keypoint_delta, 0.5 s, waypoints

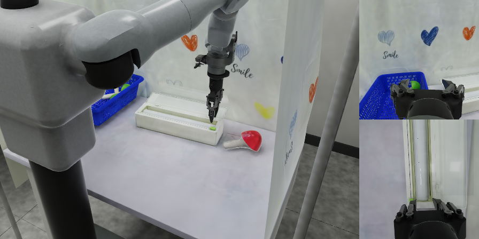R 128 742 1124, -2 100 -5, 38 6 92, 44. L -320 619 1218, 59 25 77, 79 0 -61, 89. Camera 840, 0 56 83, 100 0 0

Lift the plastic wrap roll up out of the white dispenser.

R498527497500499502496500493
